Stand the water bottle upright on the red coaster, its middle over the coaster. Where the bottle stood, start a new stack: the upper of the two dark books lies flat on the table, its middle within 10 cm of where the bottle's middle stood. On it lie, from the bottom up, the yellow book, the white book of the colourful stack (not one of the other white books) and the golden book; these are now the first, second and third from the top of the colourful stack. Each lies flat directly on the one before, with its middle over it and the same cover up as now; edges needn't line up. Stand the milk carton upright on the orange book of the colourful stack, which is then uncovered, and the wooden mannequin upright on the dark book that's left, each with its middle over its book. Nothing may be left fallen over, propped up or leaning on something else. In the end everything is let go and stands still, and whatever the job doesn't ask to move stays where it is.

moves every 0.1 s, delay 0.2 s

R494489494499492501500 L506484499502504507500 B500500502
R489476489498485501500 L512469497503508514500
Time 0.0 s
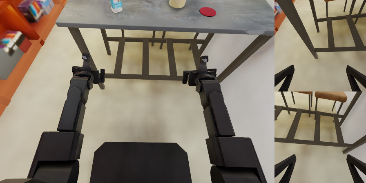C561 R576628350510552585599485497099e581605232 L442630354494555583599514498099e433605237

R494464487499484499500 L516458496505511516500
R494464486499484499500 L512460494505511516500
R489466486500483499500 L508467490504513515500
R489468484499483499500 L506472488504515514500
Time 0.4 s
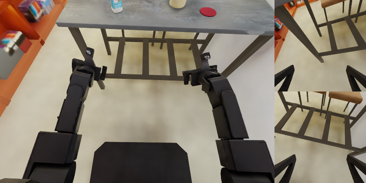C561 R570621346491557582598489519099e588603231 L446617354493550586594531490099e430604237

R490469484498483499500 L500475486503514514500
R490468486499483498500 L500479484502515514500
R489467488499483498500 L501481484503516513500
R488464490499483498500 L499482483503515512500
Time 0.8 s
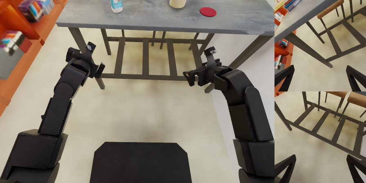C561 R564609338467561572588492547099e600598231 L448602351502543590581553473099e416599237

R488462492500483498500 L499483483503515511500
R488464490500483498500 L500483483503516511500
R488467489500483497500 L498484483503516511500
R488467489500483497500 L498483483504516511500
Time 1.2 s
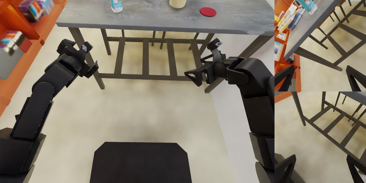C561 R558597332449564558573495569099e609591237 L447592347515537592563568462099e403590236

R488467489499483497500 L498484483504516511500
R488467489499483496500 L498483483504516511500
R488468489500483496500 L496482484504515511500
R488468488500482497500e527459528 L496479485505514511500
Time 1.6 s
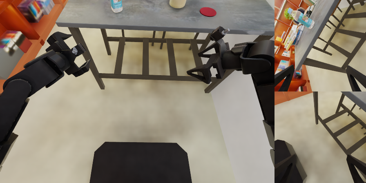C561 R552584327438567540552497585099e618582246 L447582342531532589542580456099e390579235

R488470488499482496500e528453529 L496476487506514511500
R493471488500483493500 L494472489507514512500
R487470487500483496500 L493467491507514512500
R484472486499483497500e509461530 L493463492508514512500
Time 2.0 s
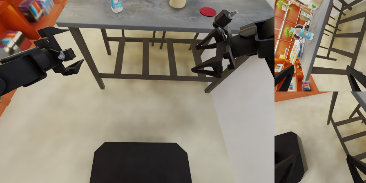C561 R547572321432570521528498596099e625567257 L446574336547531583520587455099e380566234

R485471487500482496500e509455531 L493454495510514512500
R493471488501483493500 L494450496510514512500
R488471489500484495500 L494448497510513512500
R486473487500483496500e496462529 L494447497510513512500
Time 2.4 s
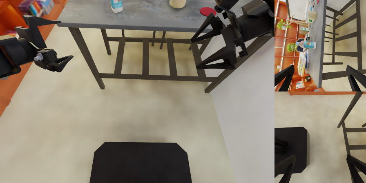C561 R541560314432573501501499600099e627553269 L445562332559533573497592461099e372551234

R483473488501483497500e495459528 L494451497510512511500
R490475492501486495500 L494456498509510510500
R495487497500493497500 L496474499505505506500
R496497502e498492506 L497487502503500502500
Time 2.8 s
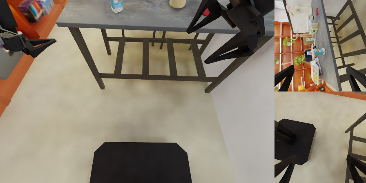C561 R535548308437577485476500597099e626542279 L443545329568535565478594473099e369539236

R499502502e501495501 L500497501
R501501503 L500497500
R501499503 L500497500
R501499503 L500497500
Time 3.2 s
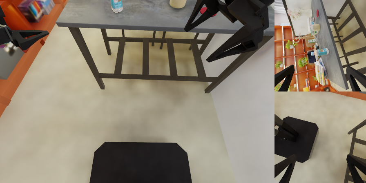C561 R534548307438577483473500596099e625538281 L443543330568534565476594475099e368536236

R501499503 L500497500
R501500502 L500497501
L500497500
hold
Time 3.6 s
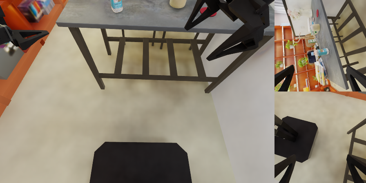C561 R534548308438577484474500596099e625538282 L443542330568534565476594476099e368536236

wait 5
B505502500
B509504499
B514505499
B517507499
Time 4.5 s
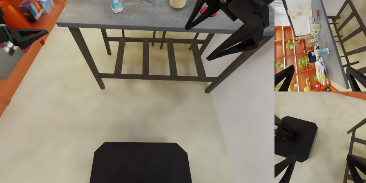C561 R534548308438577484474500597099e625538282 L443542330567534565475594476099e368535236

B519508500
B519508500
B519508500
B519508499
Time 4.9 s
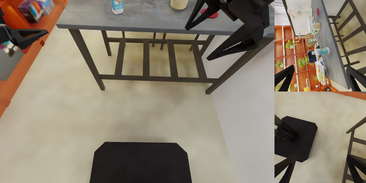C561 R532552307439577483473500596099e624542281 L441546328567534566476594476099e367539234

B518508499
B518509500
B518509499
B518509499
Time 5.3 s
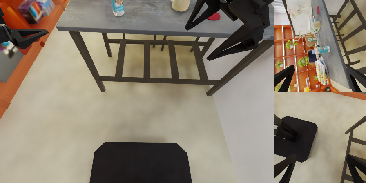C562 R534548308438577484475500597099e624538280 L443542330568534565475594476099e367536237

B519508499
B519508499
B519508499
B519508499
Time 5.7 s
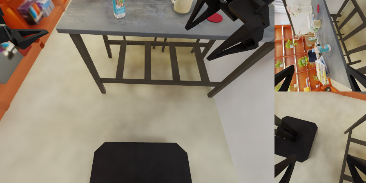C562 R531543311438577484474500597099e622533285 L440537332567534566476594476099e365531238

B519508499
B519508500
B518508500
B518509499
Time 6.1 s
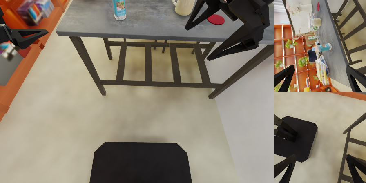C562 R531549309438577483474500596099e623539282 L440543330567534566476594476099e366537235

B518509499
B518509499
B519508499
B519508499
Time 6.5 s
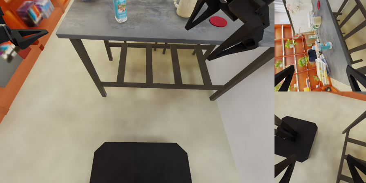C562 R535552310438577484475500597099e626542283 L444547332568534565475594476099e368540239

B519508499
B519508499
B519508499
B518508499
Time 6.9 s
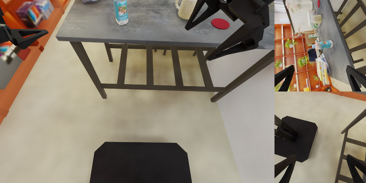C562 R535548309438577484475500597099e626538281 L444542331568534565475594476099e368536238

B518509500
B518509500
B518509499
B519508499
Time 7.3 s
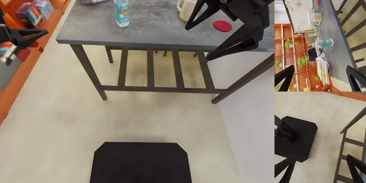C562 R536552307438577484475500597099e627542279 L445546329568534565475594476099e369540235

B519508499
B519508499
B519508499
B519508499
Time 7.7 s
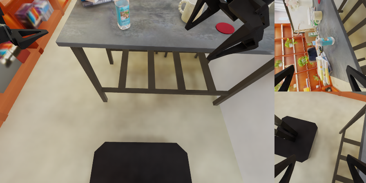C562 R534548307438577483474500596099e625538280 L442542327567534566476594476099e368535233

B518508500
B518509499
B518509499
B518509499
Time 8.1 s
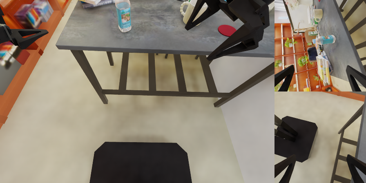C562 R533549308438577484475500597099e624539281 L442543330568534565475594476099e366537237

B519508499
B519508499
B519508500
B519508500
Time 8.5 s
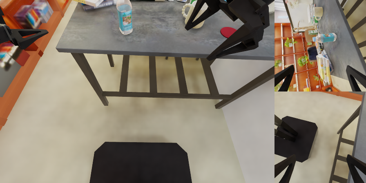C561 R528545311438577484475500597099e619535283 L437539333568534565475594476099e361533240

B519508499
B518508499
B518509499
B518509499
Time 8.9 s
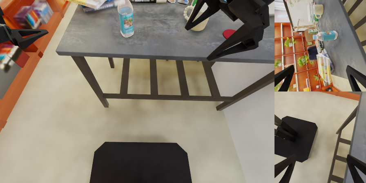C562 R532549310438577483474500596099e623539283 L441543331567534566476594476099e366537236

B518509499
B519508499
B519508500
B519508500
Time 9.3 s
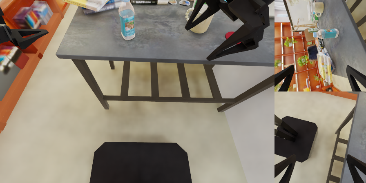C562 R530549303438577484474500597099e622538276 L439543324567534565476594476099e364536230

B519508499
B519508499
B518508499
B518509499
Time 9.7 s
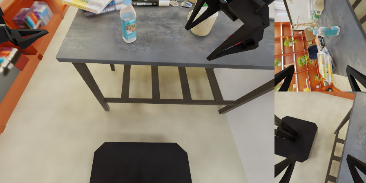C562 R533547312439577483473500596099e625536286 L442541332566534566476594476099e368534237

B518509499
B518509499
B519508499
B519508499
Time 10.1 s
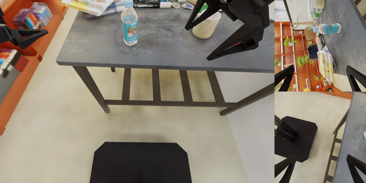C562 R529543308438577484474500597099e620533281 L438537330568534565475594476099e363531236

B519508500
B519508499
B519509499
B518509499
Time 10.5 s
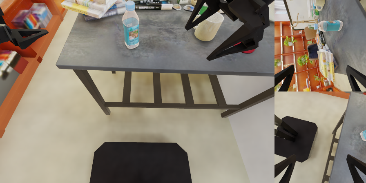C561 R534550309439577483473500596099e625539283 L442544330567534566476594476099e368537236

B518509499
B518508500
B519508500
B519508499
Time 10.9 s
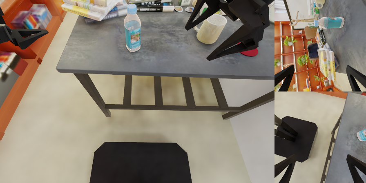C562 R532548308439577483473500596099e623537282 L441542329567534566476594476099e366535234

B519508499
B519508499
B518508499
B518508499
